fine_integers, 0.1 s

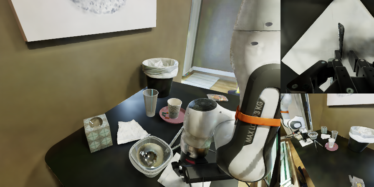R 307 223 18, 0 0 -100, 71 71 0, 22. Camera 224 569 568, 59 -65 -47, -75 -66 -4
30676,22259,1777,11981,29025,-68,2159

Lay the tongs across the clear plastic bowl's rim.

30460,20996,5914,11980,29031,-85,2127
